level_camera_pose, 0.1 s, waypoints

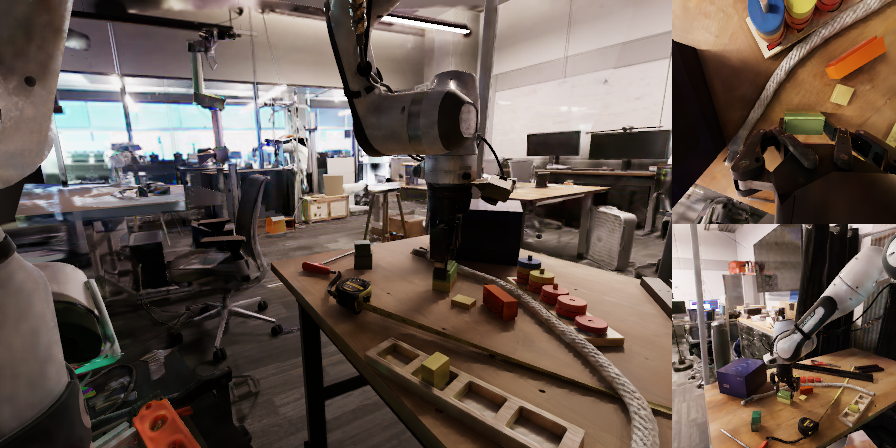R 200 226 601, 0 100 1, -50 0 -87, 64. Camera 258, -1 21 98, 100 3 0
R550556400500600501450500413064

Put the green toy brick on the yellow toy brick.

R550556400499600500449500414024
